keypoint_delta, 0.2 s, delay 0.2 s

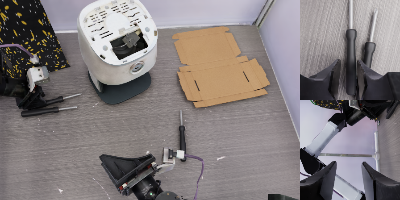R -57 668 193, -60 1 80, 1 100 -1, 40. L -291 827 441, 69 67 28, 36 2 -93, 28. Camera 866, 6 88 47, 100 -7 0

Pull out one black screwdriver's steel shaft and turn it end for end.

R500500500500505500500496500 L500519500504499490501503498
